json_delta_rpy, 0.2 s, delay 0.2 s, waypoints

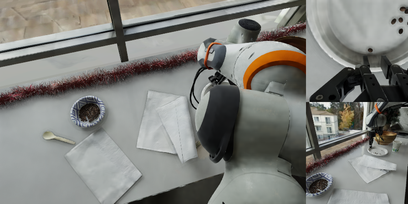R 617 -232 50, -1 0 -100, -46 89 1, 26. Camera 144 92 826, 45 -2 -89, -5 -100 1

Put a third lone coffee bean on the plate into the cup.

{"arm": {"position": {"x": -7.8, "y": -3.7, "z": -39.6}, "rotation": {"roll": -0.2, "pitch": -0.4, "yaw": 0.3}}}
